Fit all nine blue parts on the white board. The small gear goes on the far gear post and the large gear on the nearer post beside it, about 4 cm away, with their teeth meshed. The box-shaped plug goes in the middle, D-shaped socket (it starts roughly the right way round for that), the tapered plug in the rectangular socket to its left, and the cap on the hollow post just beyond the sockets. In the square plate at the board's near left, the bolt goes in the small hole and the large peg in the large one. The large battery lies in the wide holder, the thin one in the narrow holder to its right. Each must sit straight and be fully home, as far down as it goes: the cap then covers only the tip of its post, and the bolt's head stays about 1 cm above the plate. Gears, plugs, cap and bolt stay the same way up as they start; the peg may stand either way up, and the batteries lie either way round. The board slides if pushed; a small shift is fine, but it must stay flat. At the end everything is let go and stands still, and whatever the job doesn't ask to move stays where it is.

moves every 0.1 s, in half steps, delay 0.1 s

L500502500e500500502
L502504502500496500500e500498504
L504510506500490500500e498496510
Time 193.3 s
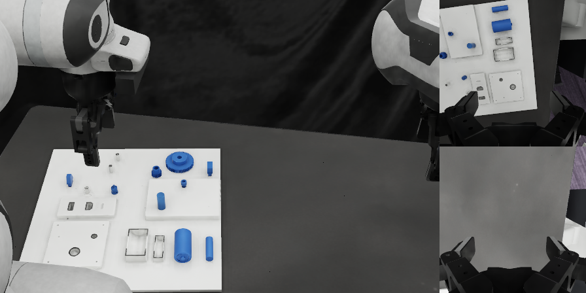C542 R579653409502600502490502401085e566572290 L454656419500600499489499401085e441572302

L509518512500482500500e499492516
L513528515500474500500e497488526
L519538519500466500500e496484534
L525548521498460500500e496482542
L529556523498456500500e494480550
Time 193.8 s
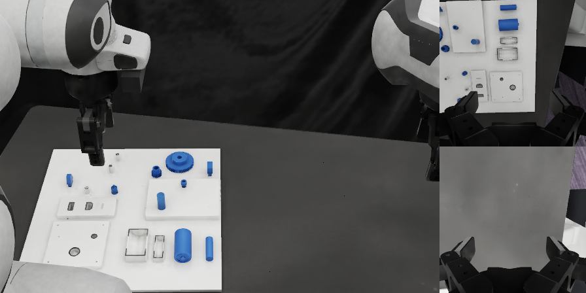C542 R579653409502600502490502401085e566572290 L454658421500600500501500400085e441571304

L533562522498452500500e495478554
L535566522498448500500e495478558
L537570522498444500500e497478562
L537572520500440500500e499480564
L537576520500436500500e499480566
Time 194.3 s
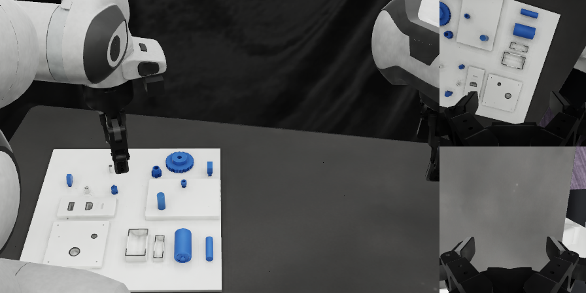C542 R579653409502600502490502401085e566572290 L459667425500600500531500405085e441568313

L537578516498434500500e501482570
L539580514498434500500e503484572
L539582512498434500500e506484574
L537582510498432500500e508486574
L536582506498432500500e510490574
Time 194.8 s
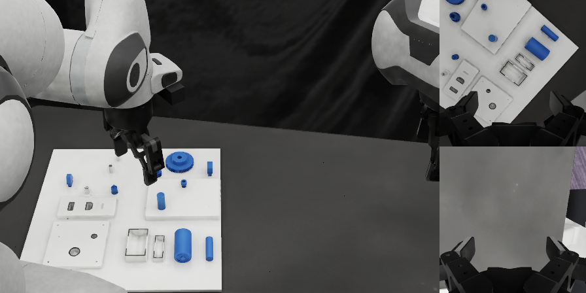C542 R579653409502600502490502401085e566572290 L465679429500600500566500425085e442565323

L534580504500434500500e509492572
L532578500500436500500e511494570
L530576499500438500500e513496567
L528572495500440500500e513498563
L526570495500444500500e515498561
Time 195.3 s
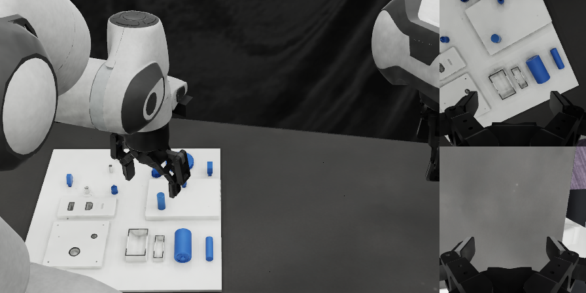C542 R579653409502600502490502401085e566572290 L471691430500600500590500457085e444564334

L524566493498448500500e515500557
L520560491498452500500e515502553
L518554491500456500500e514502549
L516548491500460500500e512502543
L514542491500468500500e512502535
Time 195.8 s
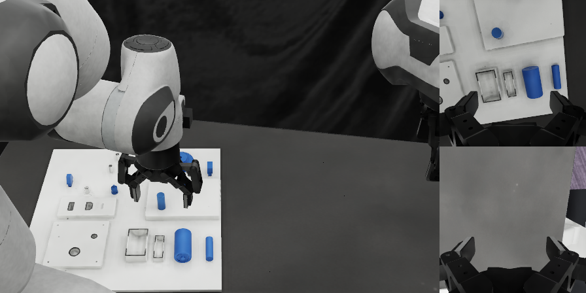C542 R579653409502600502490502401085e566572290 L475700429500600500599500486085e446563342

L512536491500474500500e509502530
L508528494500482500500e507502524
L506520494500488500500e505502516
L504516494500494500500
L504512494
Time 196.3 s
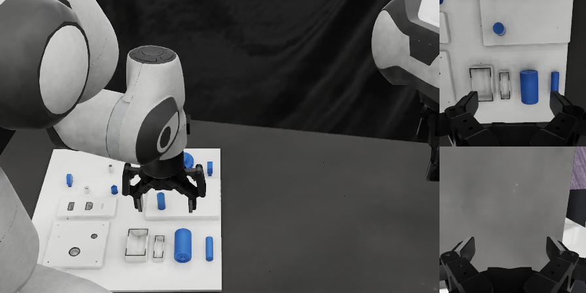C542 R579653409502600502490502401085e566572290 L476704429500600500600500498085e448564346

L504512494
L504512494
L502510494
L500508496
L500504498
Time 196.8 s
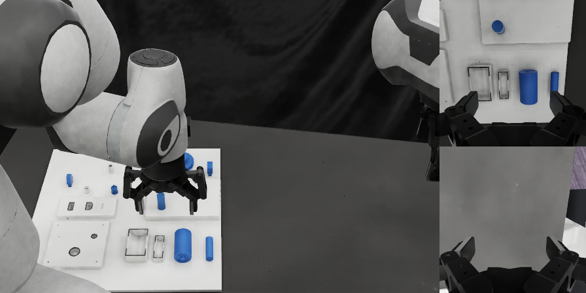C542 R579653409502600502490502401085e566572290 L476705428500600500600500499085e448564347

hold
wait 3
L510502500
L520508497
L540516492500498500500
L558524489
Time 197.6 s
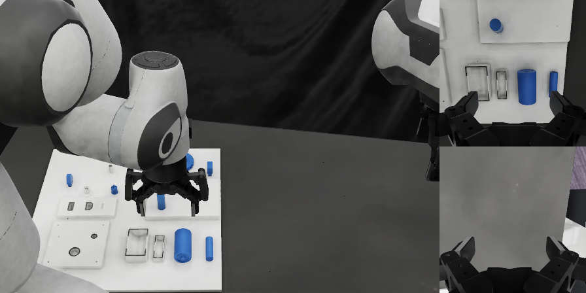C542 R579653409502600502490502401085e566572290 L478705428500600500600500500085e448564348

L571532485
L575534484498498500500
L570532489
L558532495498496500460
L548530502498496500460
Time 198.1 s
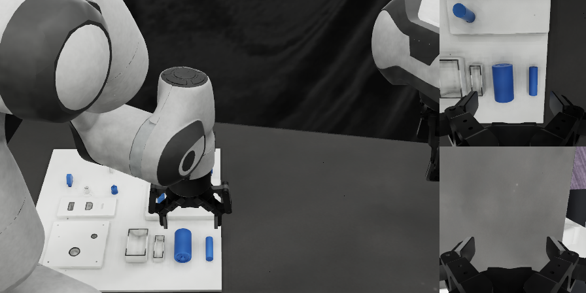C542 R579653409502600502490502401085e566572290 L488710424500600501600500500084e452565352

L538528504498496500460
L530524505498498500460
L526520507498498500465
L520520507500500500474
L518520507500500500482
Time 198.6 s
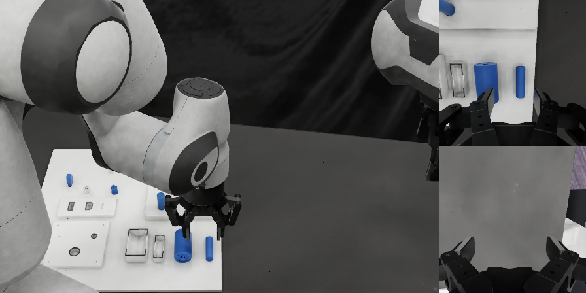C542 R579653409502600502490502401085e566572290 L493715423500600500600500502043e456566357

L516520505500500500491
L514520505
L514516505
L512510505
L512506507
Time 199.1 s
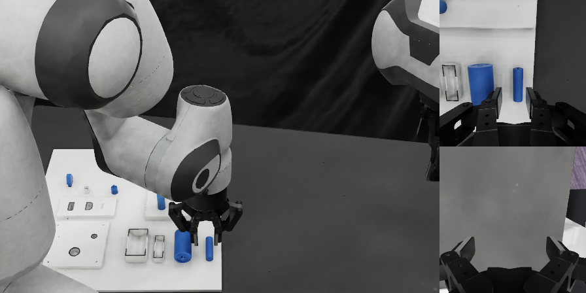C542 R579653409502600502490502401085e566572290 L494718423500600501600500502030e457567360

L510502508
L510500508
L510500506
L508500504
L504502504
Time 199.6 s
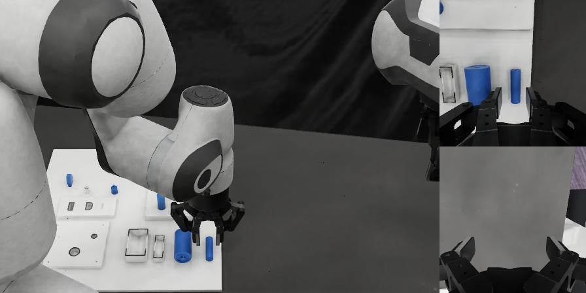C542 R579653409502600502490502401085e566572290 L495718424500600501600500502030e458568361

hold
L496500502
L494500500
L496498498
L498498498
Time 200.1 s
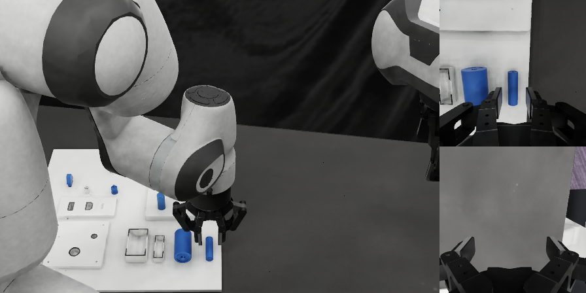C542 R579653409502600502490502401085e566572290 L496718424500600501600500503030e458568362

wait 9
L498504500
L498510502
L498510500
L498516500
L498522500
L500524502
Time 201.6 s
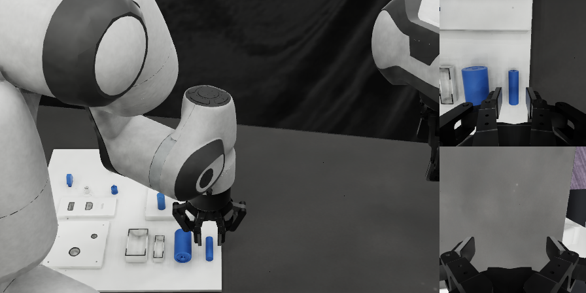C542 R579653409502600502490502401085e566572290 L496719424499600500600501502030e458568362

L500528502
L502530506
L502528508
L502522510
L502518510
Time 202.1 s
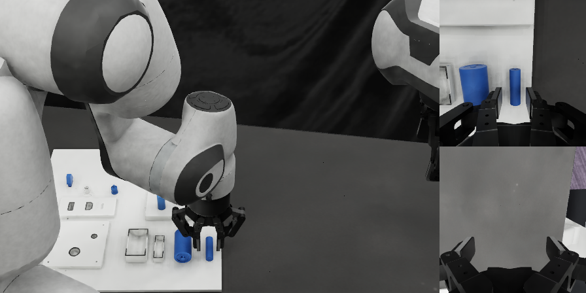C542 R579653409502600502490502401085e566572290 L495721423499600499600501501030e459569364

L502514510
L502512510
L502510510
L502510508
L500508506
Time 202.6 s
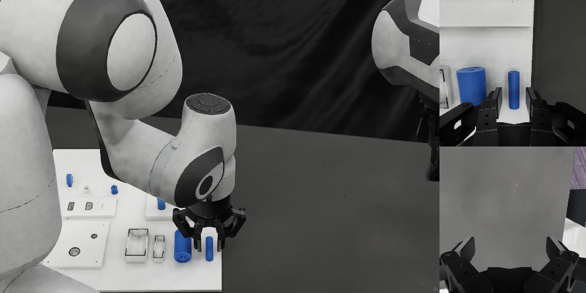C542 R579653409502600502490502401085e566572290 L496722423499600500600501502030e460569365

L500506504
hold
hold
hold
hold
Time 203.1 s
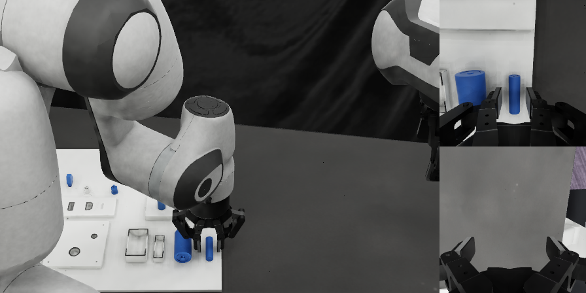C542 R579653409502600502490502401085e566572290 L496724424500600500600500502030e461570367

hold
L500498496
L500498496
L500498496
L500498496
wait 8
L500498498498500500470
L500498500498500500470
L500498500500500500473
L500498500500500500481
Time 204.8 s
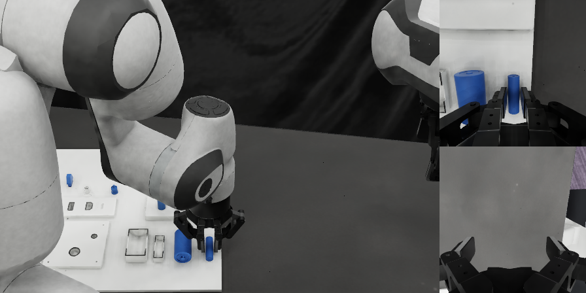C542 R579653409502600502490502401085e566572290 L496724424500600500600500502016e461570367

L500498500498500500487
L500498500498500500487
L500486500498500500487
L500474500
L496450500
L492432500
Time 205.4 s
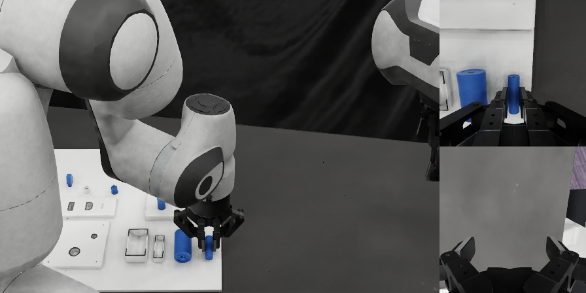C542 R579653409502600502490502401085e566572290 L496722424499600500600501503014e460569365

L464432500
L438440499
L430458497
L414478496500504498490
L412490496500506498490
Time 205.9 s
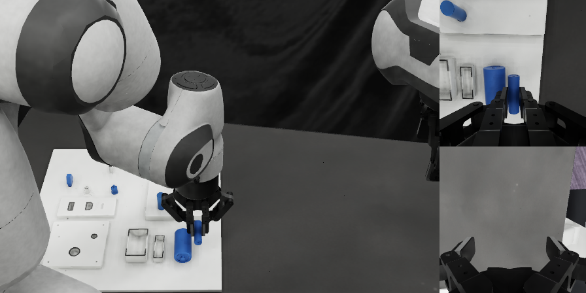C542 R579653409502600502490502401085e566572290 L489712425499600500600501504014e454566355

L418498494500506498490
L440500497
L454508498
L464514502
L466520504
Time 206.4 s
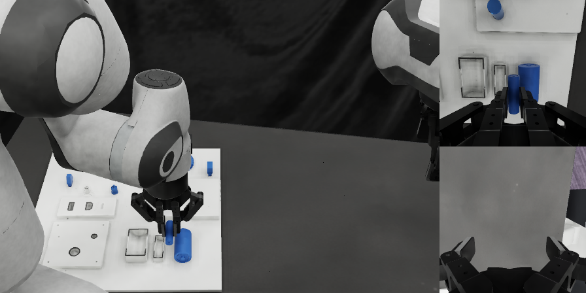C542 R579653409502600502490502401085e566572290 L477712424499600499600501503014e450564351

L468520506
L472520507
L480524509
L486526511
L491530512
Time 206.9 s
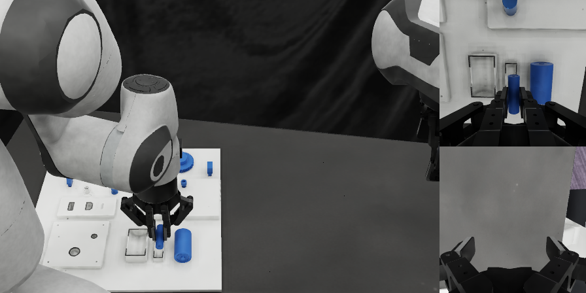C542 R579653409502600502490502401085e566572290 L473713423499600499600501503014e449565352

L491534512
L491530512
L491526512
L493520512
L493516512
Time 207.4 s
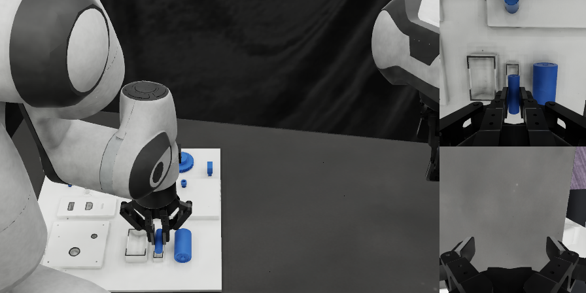C542 R579653409502600502490502401085e566572290 L472716423499600499600501503014e450565354

L495512514
L495512514
L494512510
L496510508
L500506504
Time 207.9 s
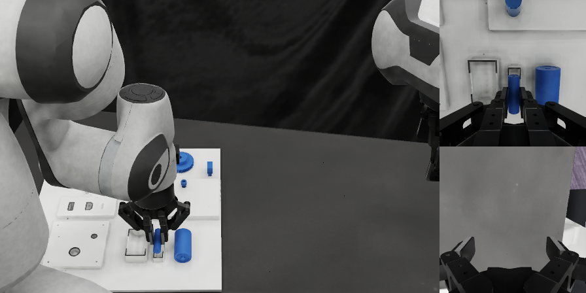C542 R579653409502600502490502401085e566572290 L471717424500600500600500501014e451566356

L502502504
L504498504
L504496504
L504496502
L504498500
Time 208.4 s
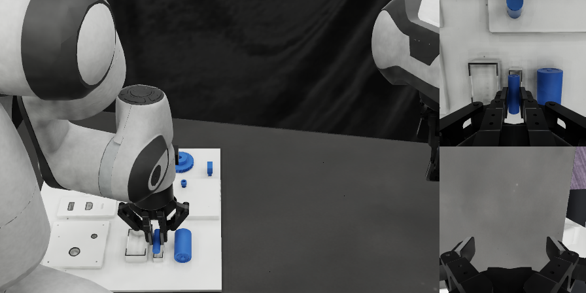C542 R579653409502600502490502401085e566572290 L471718424500600500600500501014e451566358

hold
L502498496
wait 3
L500506498
L500510498
L500516500
L500514500
L502512502
L502508506
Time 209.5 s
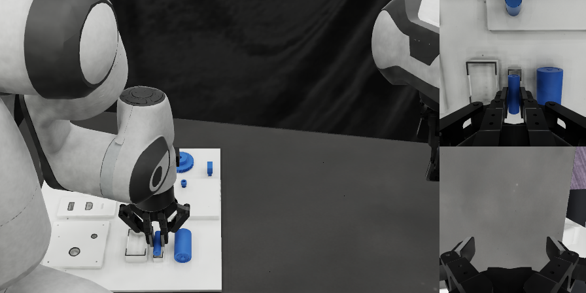C542 R579653409502600502490502401085e566572290 L471719424500600499600500501014e451566358

L502506508
L502504508
L502504506
L502504506
L500504504
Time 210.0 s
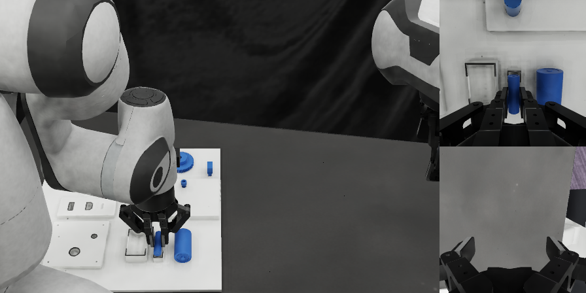C542 R579653409502600502490502401085e566572290 L471720424500600500600500501014e452566359

hold
hold
hold
hold
hold
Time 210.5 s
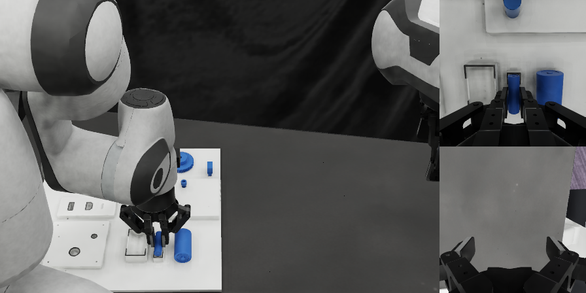C542 R579653409502600502490502401085e566572290 L472720425500600500600500501014e452567360

L500500500
L500502500
hold
L500504500
L500506500
L500506500
L500506500
L500506500
L500506502
L500506502
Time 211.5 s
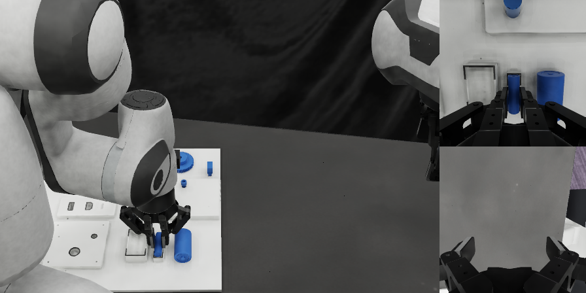C542 R579653409502600502490502401085e566572290 L472721425500600500600500501014e452567361

L500506502
L500506500
L500506500
hold
hold
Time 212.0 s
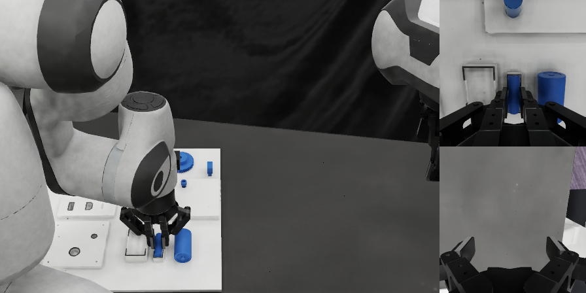C542 R579653409502600502490502401085e566572290 L472722425500600500600500502014e453567362

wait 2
L500500500
L500496498
L500496498498502500514
L500496498498502500508
L500496498498502500508
hold
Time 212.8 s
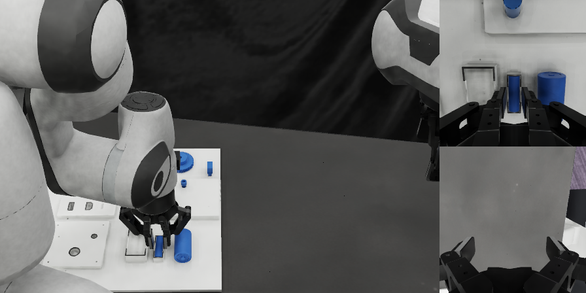C542 R579653409502600502490502401085e566572290 L472722425500600500600500501021e453567362

hold
hold
hold
hold
hold
hold
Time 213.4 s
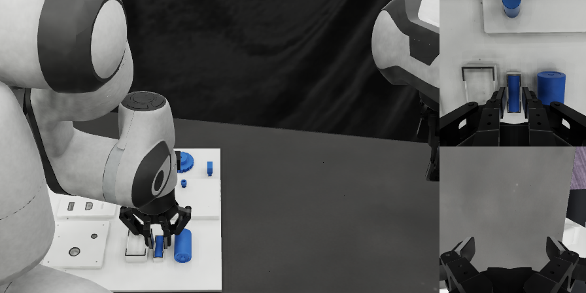C542 R579653409502600502490502401085e566572290 L472722425500600500600500500022e453567362

hold
hold
hold
L500484500
L500472500
L508452500502498500500
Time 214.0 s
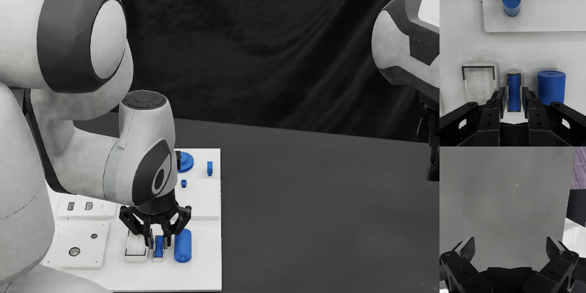C542 R579653409502600502490502401085e566572290 L472721425500600499600500500022e452567361

L518434499
L532446496502496500500
L540462496502494500500
L542482494502492500500
L538498492500492500500
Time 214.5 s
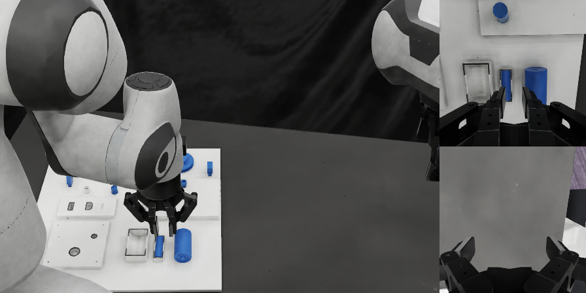C542 R579653409502600502490502401085e566572290 L475713425501600499600499500022e450565353

L532504492500492502500
L526506495500492502529
L524508497500492502529
L524508499500494502526
L524510499500494502518
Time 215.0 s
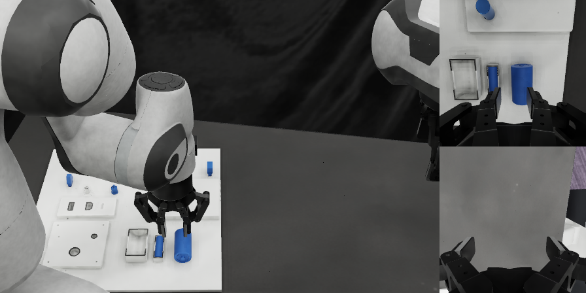C542 R579653409502600502490502401085e566572290 L480712424501600500600499501036e451565352

L522512501500494502510
L516512501500494502500
L510512502498494502500
L508512502498494502500
L506512502
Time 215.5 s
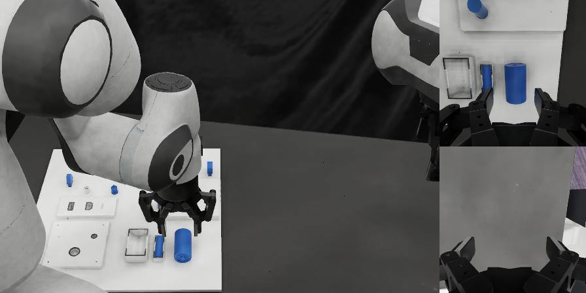C542 R579653409502600502490502401085e566572290 L482712424501600500600499502050e452565352

L506512502
L506510502
L504508504
L500504504
L498502504
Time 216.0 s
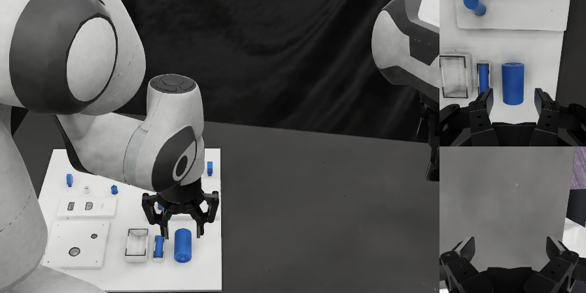C542 R579653409502600502490502401085e566572290 L484714423500600498600500504050e452565354

L496500502
L494498502
L496498502
L496498502
hold
